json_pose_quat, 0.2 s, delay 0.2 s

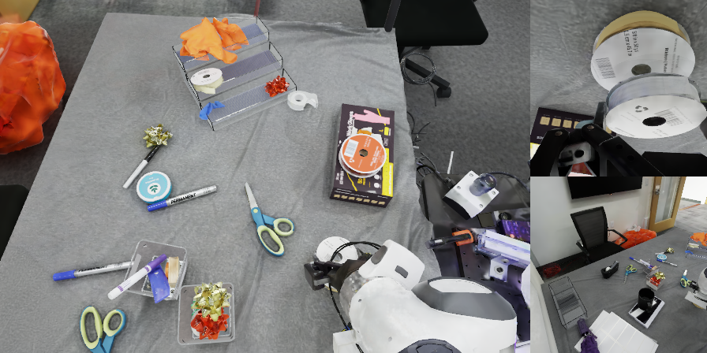R 409 -47 65, 11 -54 -83, 97 22 -2, 82. Camera 539 137 742, 3 -46 -89, -100 -7 0
{"arm": {"position": [0.409, -0.047, 0.065], "rotation": [0.221, 0.595, 0.750, -0.186], "gripper": 0.082}}

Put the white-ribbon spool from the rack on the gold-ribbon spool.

{"arm": {"position": [0.401, -0.045, 0.068], "rotation": [0.227, 0.611, 0.737, -0.181], "gripper": 0.042}}
